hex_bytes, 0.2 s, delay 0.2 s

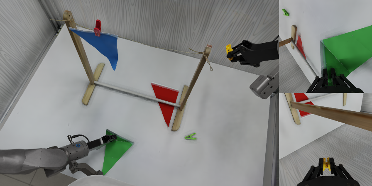R 279 536 351, -50 79 36, -73 -61 32, 15. L -103 837 168, 64 66 40, -63 74 -23, 9. Camera 897, 0 92 40, 100 0 0

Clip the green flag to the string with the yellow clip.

80684B7C37DF81287DD908077F27E684D7B484CFFF
